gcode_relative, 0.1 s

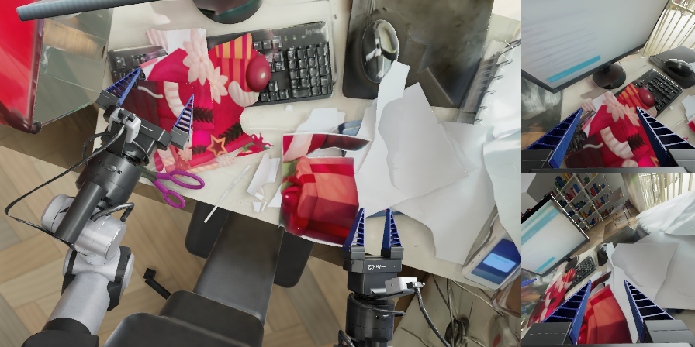R 334 -221 123, 91 25 -34, 5 -86 -51, 62. L 436 227 144, 81 -11 -58, -15 -99 -2, 103. Camera 673 0 950, -38 1 -92, 31 -94 -14

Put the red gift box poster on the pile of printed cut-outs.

T1 G91 G1 X-9.4 Y0.5 Z-0.2 A3.0 B0.4 C-0.2 S49.7
